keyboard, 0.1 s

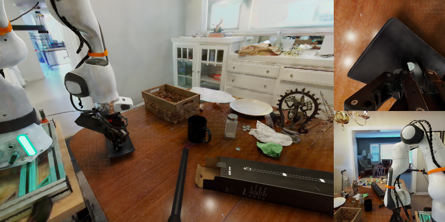R -226 426 533, 0 100 0, -88 0 48, 16. Camera 454, -3 46 89, 100 6 0

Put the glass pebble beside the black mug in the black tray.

> x16
